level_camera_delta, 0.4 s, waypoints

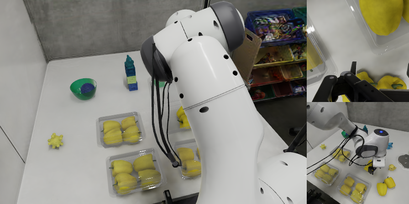R 260 752 764, 2 100 2, 19 -2 98, 81. Camera 860, 0 66 75, 100 0 0

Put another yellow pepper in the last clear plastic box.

R577483447498568503502
